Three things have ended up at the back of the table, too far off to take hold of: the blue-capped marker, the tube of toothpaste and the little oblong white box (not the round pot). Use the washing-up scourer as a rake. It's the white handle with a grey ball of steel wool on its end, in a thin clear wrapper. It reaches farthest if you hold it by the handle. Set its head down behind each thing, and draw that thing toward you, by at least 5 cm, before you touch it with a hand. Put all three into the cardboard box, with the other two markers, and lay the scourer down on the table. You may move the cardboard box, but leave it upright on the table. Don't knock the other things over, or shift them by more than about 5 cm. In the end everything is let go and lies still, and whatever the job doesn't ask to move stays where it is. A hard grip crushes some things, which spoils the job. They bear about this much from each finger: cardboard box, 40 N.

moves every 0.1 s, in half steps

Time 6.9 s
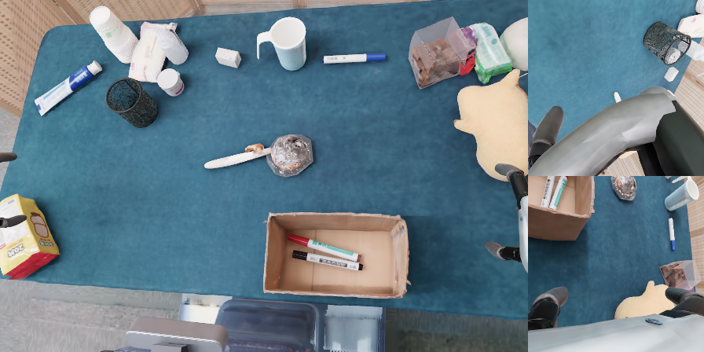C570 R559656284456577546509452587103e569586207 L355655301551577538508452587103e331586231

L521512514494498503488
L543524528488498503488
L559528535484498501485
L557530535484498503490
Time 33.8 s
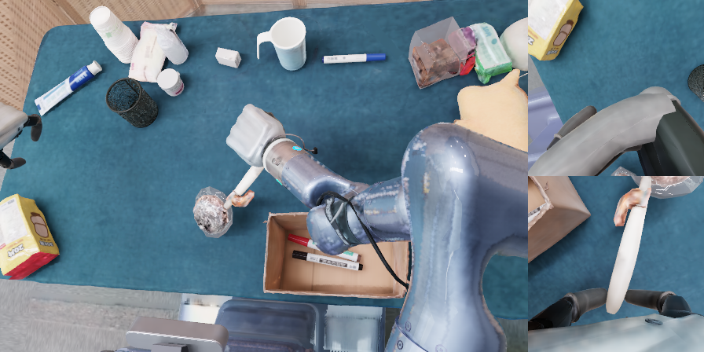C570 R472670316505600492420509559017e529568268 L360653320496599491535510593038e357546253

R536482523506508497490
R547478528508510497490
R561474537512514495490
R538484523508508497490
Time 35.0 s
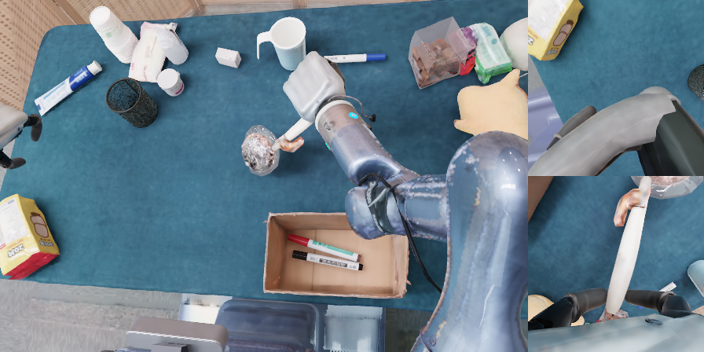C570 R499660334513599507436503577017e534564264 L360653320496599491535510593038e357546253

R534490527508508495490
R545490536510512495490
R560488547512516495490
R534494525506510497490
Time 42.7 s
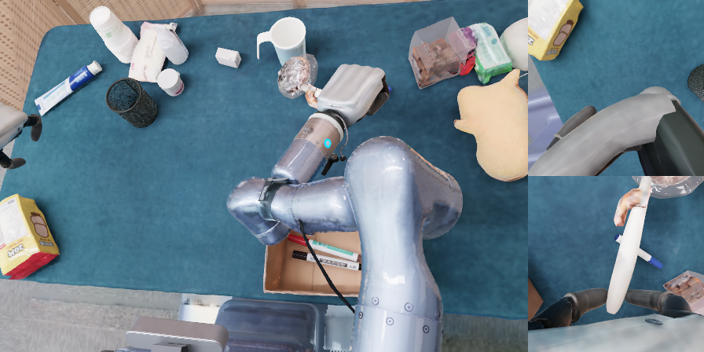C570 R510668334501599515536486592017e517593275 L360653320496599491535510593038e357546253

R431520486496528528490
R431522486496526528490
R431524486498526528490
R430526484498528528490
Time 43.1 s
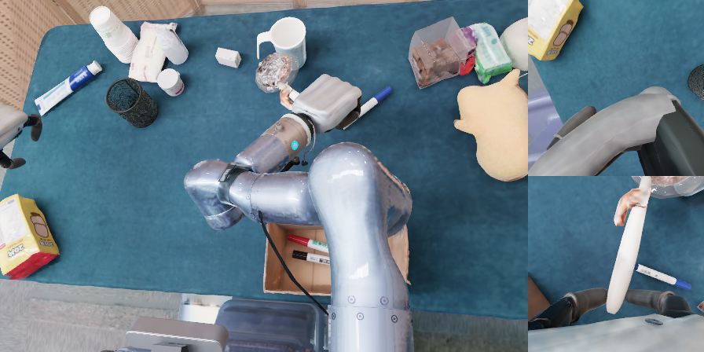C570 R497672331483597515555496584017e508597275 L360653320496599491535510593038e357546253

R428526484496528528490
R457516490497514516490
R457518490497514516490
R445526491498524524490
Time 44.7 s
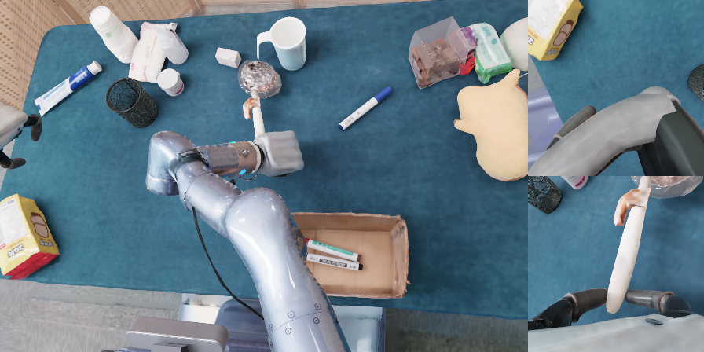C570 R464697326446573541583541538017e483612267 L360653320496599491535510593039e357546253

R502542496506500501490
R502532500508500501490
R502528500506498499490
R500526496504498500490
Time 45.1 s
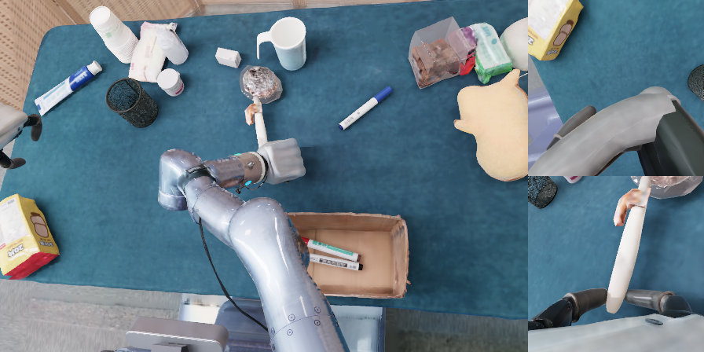C570 R464703326445570545583540540017e483616265 L360653320496599491535510593039e357546253

R500520500506500501490
R502518500e498500500
R502516498502498500490e496498498
R500514500504500500490
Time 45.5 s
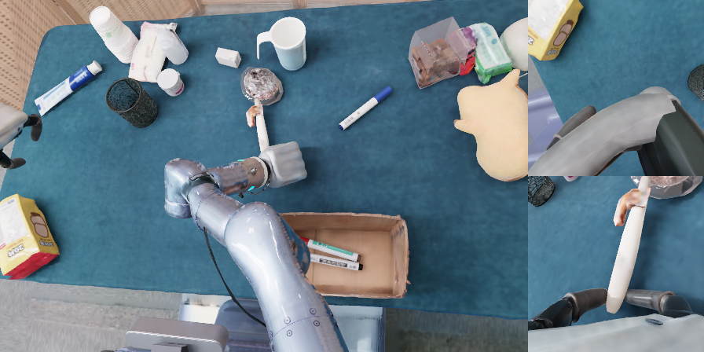C570 R464706326445569547583539541017e482617265 L360653320496599491535510593039e357546253

R500516500
R500512498
hold
hold
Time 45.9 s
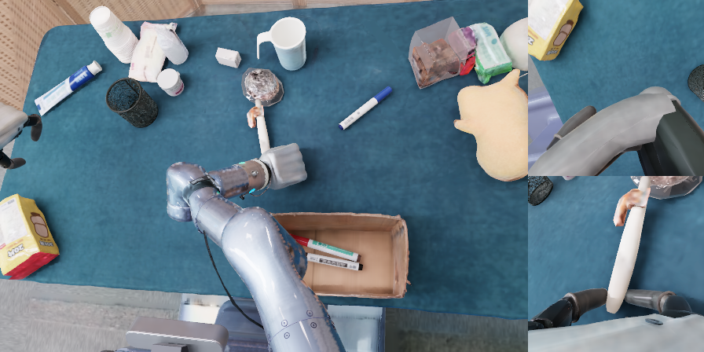C570 R464708326445568548583538541017e482618264 L360653320496599491535510593039e357546253

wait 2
R500500500502500500516
R500498500502500502516
R500498498500500500513
R504496502
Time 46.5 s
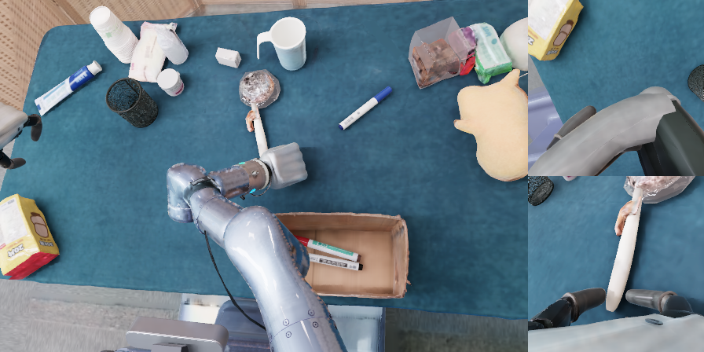C570 R464708327445568548583538542022e483618264 L360653320496599491535510593039e357546253

R498476498500500500519
R498456496498500502519
R506460503500494498511
R508480503500488496500e524472520
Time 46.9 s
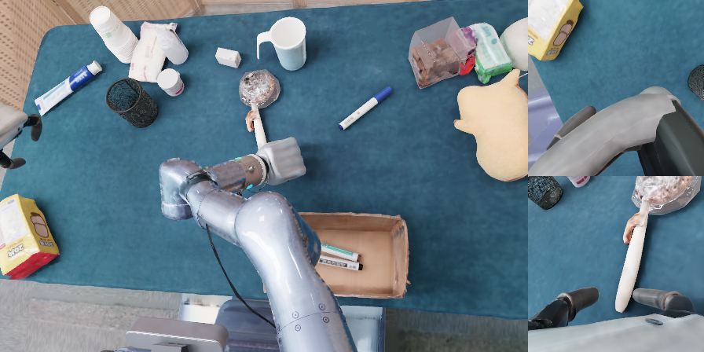C570 R464701326443569545581537545038e487614268 L360653320496599491535510593039e357546253

R512490505497476492500e530474520
R519490510495468490500
R531490515497466490500
R538490521499466490500
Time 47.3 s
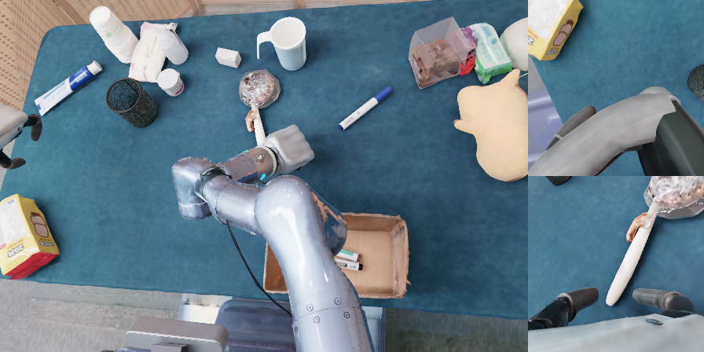C570 R468699328440574529571533562038e495609272 L360653320496599491535510593039e357546253

R546492524499464488500
R550492526501464488500
R554494525501466488500
R554496525501466488500
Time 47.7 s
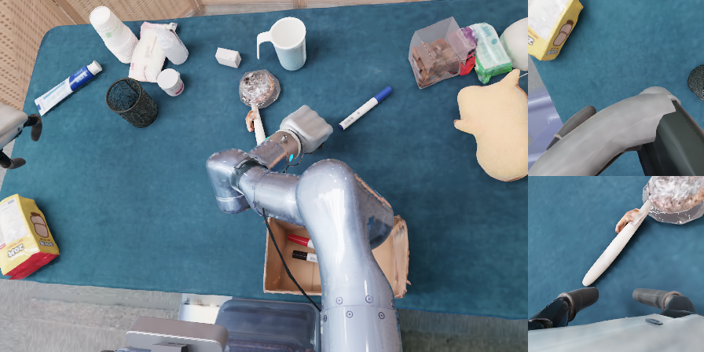C570 R478698334442580513555527579038e507605274 L360653320496599491535510593039e357546253

R554496525501464488500
R556498523503464488500
R556500523503466488500
R556502519503464486500
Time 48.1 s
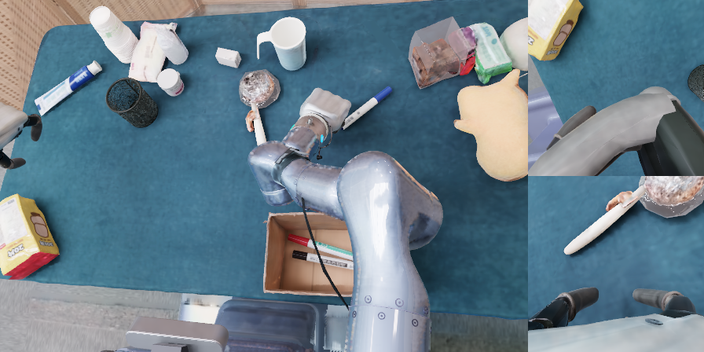C570 R489697340449586500535521591038e517602274 L360653320496599491535510593039e357546253

R552500520503464486500
R552502518503464486500
R548504516505466488500
R547506514505466486500
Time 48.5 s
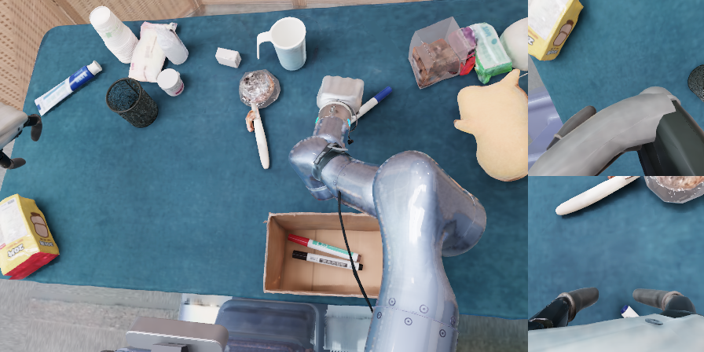C570 R499697344460591491512515598038e526600272 L360653320496599491535510593039e357546253

R543506510505464486500
R541506511505464486500
R539508507503464486500
R535508505503464486500
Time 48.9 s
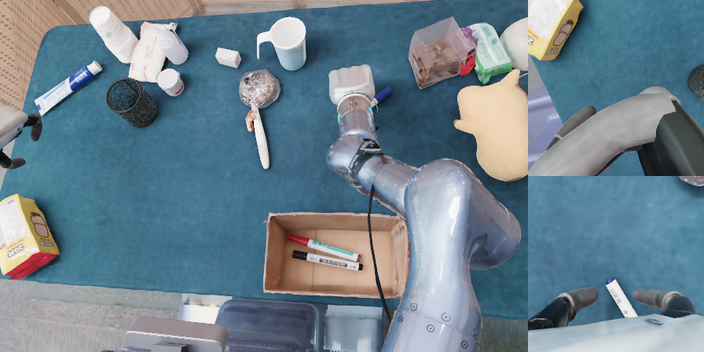C570 R507698348474596486488511599038e533601269 L360653320496599491535510593039e357546253

R528508504505464486500
R524508502505466488500
R520510500505466488500
R516512497505466488500
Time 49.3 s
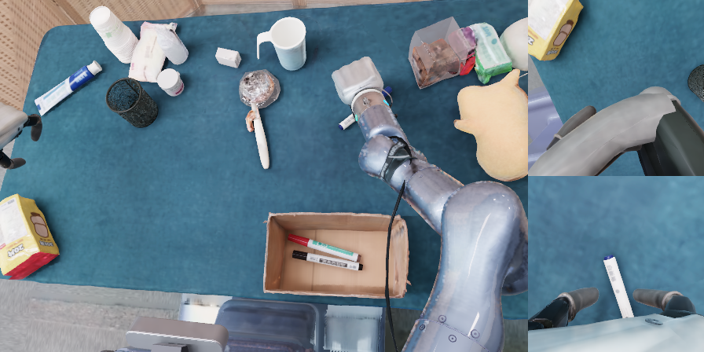C570 R512698350489598487464508593038e539607263 L360653320496599491535510593039e357546253

R505510494501478492500
R503510494501478492500
R500506498505470490500
R505516492503474492500
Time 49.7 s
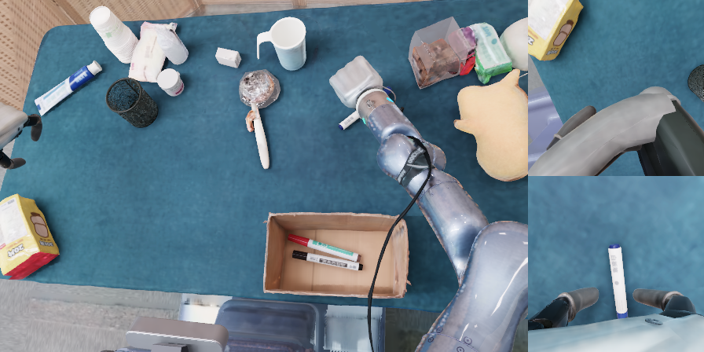C570 R515700350501599489448510585038e542618256 L360653320496599491535510593039e357546253

R497518490502484498500
R491516493502486500500
R492510497500488500500
R492504497
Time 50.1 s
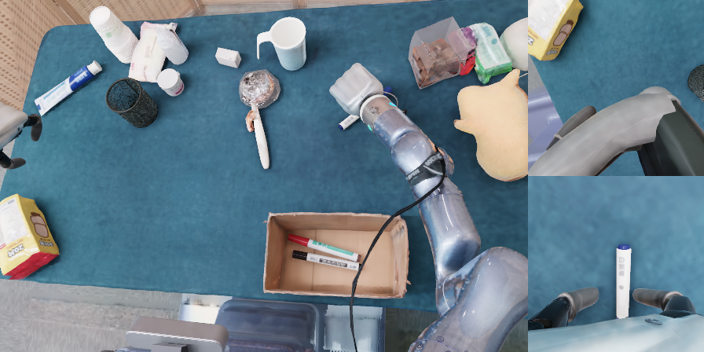C570 R515703349506599490440511579038e539626252 L360653320496599491535510593039e357546253

R490496501
R492496501
R494498499
R496498500
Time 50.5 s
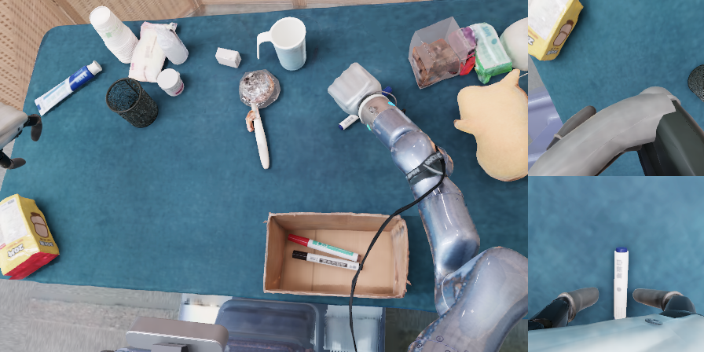C570 R514703349505599490440511579038e538626252 L360653320496599491535510593039e357546253

hold
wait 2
R498514500500502500496
R498526500
R496532498500500502495
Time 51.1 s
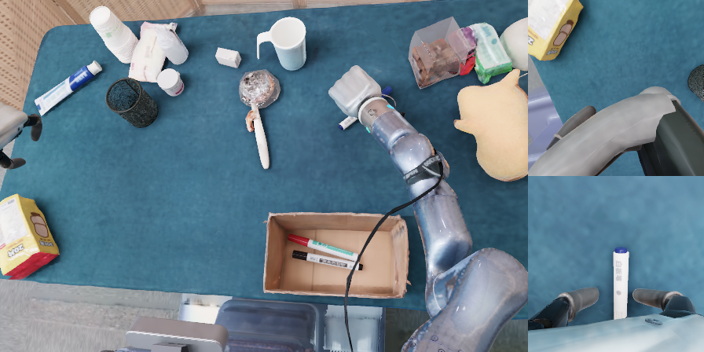C570 R515706350506599491440511579038e536628253 L360653320496599491535510593039e357546253

R494528499
R492520499498502504490
R492512501500500502492
R496510502500500500489
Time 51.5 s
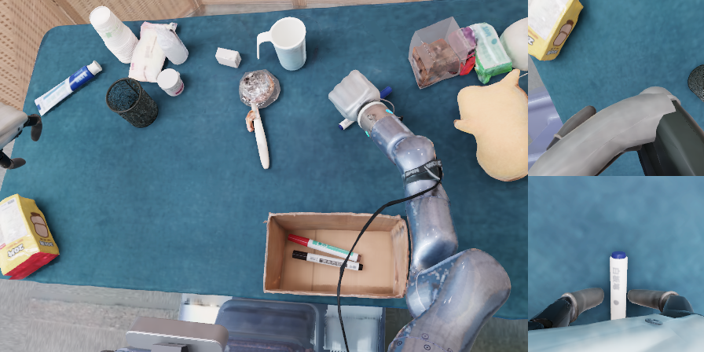C570 R514710350505599491440510580023e531631253 L360653320496599491535510593039e357546253

R496510498498500502491
R498506498500500500483
R498504496500500500487
R500504496500500500490
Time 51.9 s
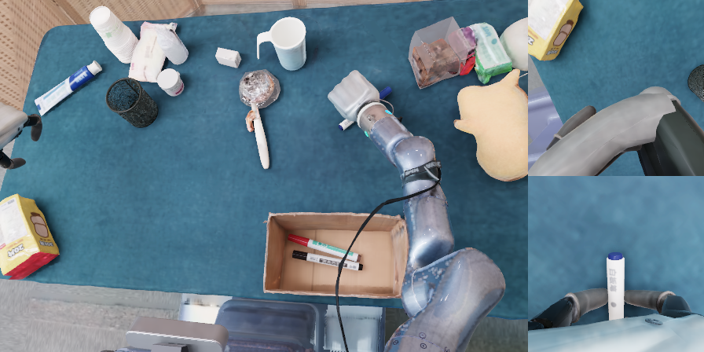C570 R514711350504600491441510580016e530631254 L360653320496599491535510593039e357546253

R500504498500498500490
R500504498498498500490
R500488496
R499474494
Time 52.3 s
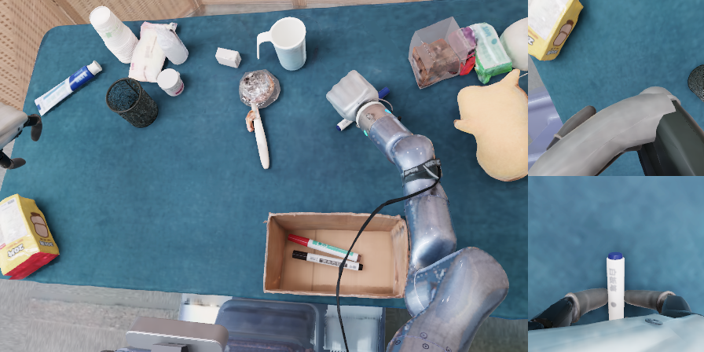C570 R512709349502599490440509580015e533629254 L360653320496599491535510593039e357546253

R510448495
R513432493500498496490
R515418487498494496490
R516412481496492498490
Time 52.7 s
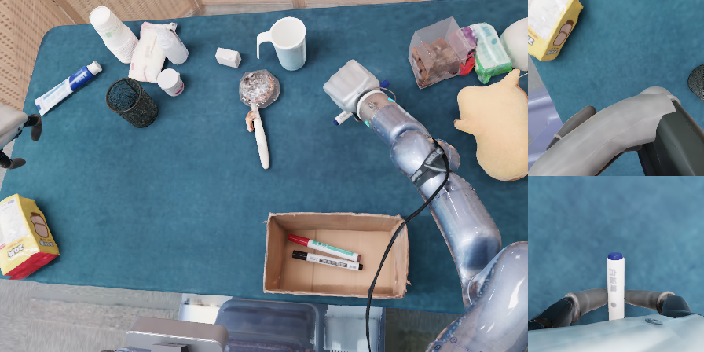C570 R511694346500599487439510578015e545618252 L360653320496599491535510593039e357546253

R514410475496490498490
R509414469494490503490
R509450483496494500490
R508484495
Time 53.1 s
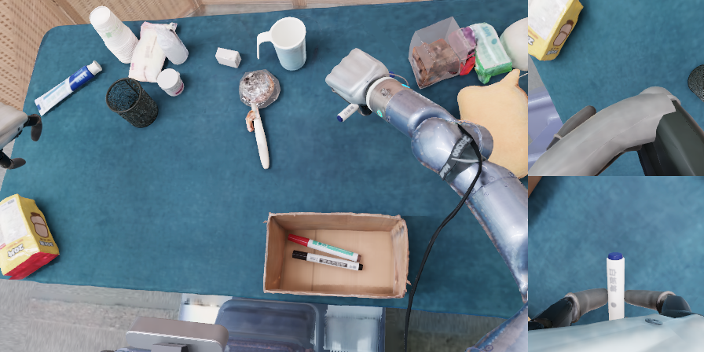C570 R513681342499599484435512575015e553605251 L360653320496599491535510593039e357546253

hold
hold
R502496504
R502496502
hold
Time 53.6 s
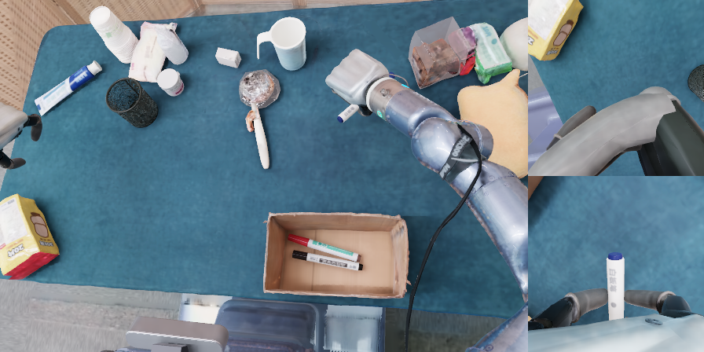C570 R513681342499599484435512575015e554604251 L360653320496599491535510593039e357546253

hold
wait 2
R502490474498498504490
R503478446497496506490
R510484451496496504490
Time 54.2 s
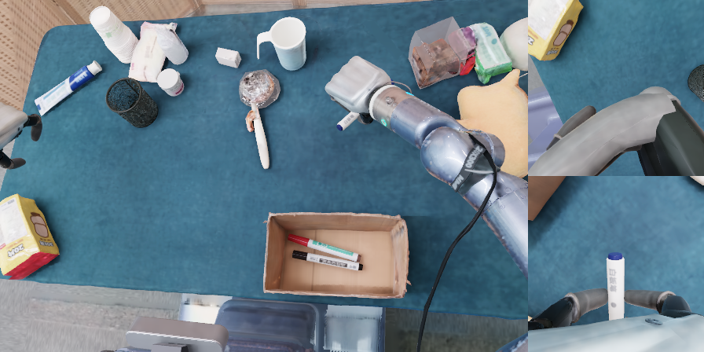C570 R513678336497598482433511573015e558602247 L360653320496599491535510593039e357546253

R512484451496498504490
R507480437495498506490
R508476433494496504490
R509484459
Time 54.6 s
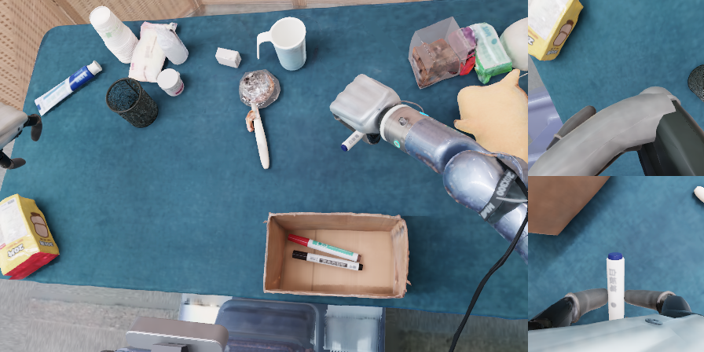C570 R514674324494598479430511571015e563597238 L360653320496599491535510593039e357546253

R506484457498498504490
R503480442497498506490
R506478429494498504490
R506486455
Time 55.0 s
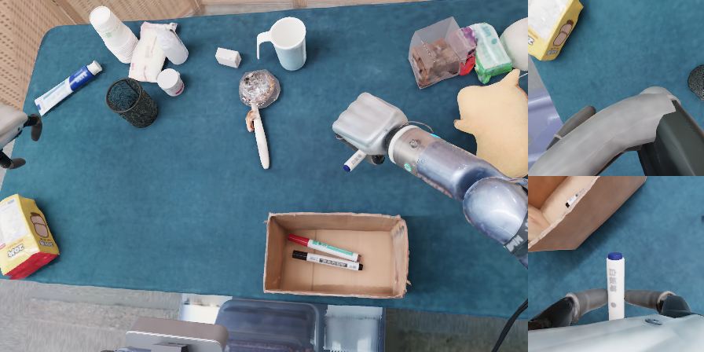C570 R514670313492597477428511569015e567594230 L360653320496599491535510593039e357546253

R506486455496500502490e511494459
R505480441496498504490e513492445
R508480431496496502490
R504488455
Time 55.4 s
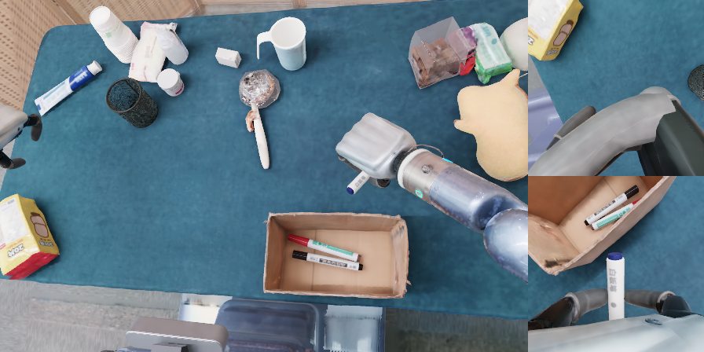C570 R514667302490596474427510568015e569591220 L360653320496599491535510593039e357546253

R502488456498498502490
R501482442498498504490
R504482427494498504490
R504488453
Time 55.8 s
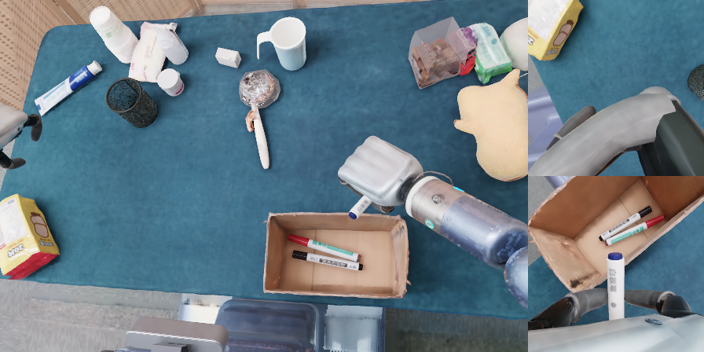C570 R514663291489595473425510566015e569589209 L360653320496599491535510593039e357546253

R502490454
R501486440498500502490
R502486428494500503490
R502492454
